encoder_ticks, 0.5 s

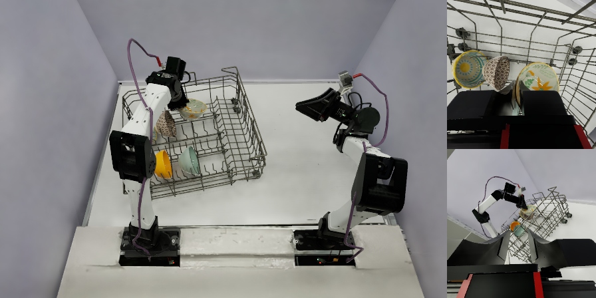R joints -13 91 50 76 -72 72, 361 -204 317, 44 88 19, 74 -24 -63, 42. L joints -13 115 111 -57 -14 -30, 469 221 181, 52 12 -85, 34 -94 7, 8. Camera -172 46 966, 50 0 -87, -1 -100 0
1900,3085,2612,2910,1228,2870,42,1896,3361,3316,1402,1893,1702,8

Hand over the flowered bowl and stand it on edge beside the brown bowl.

1900,3085,2612,2910,1228,2870,43,1831,3330,3320,1448,1754,1872,0
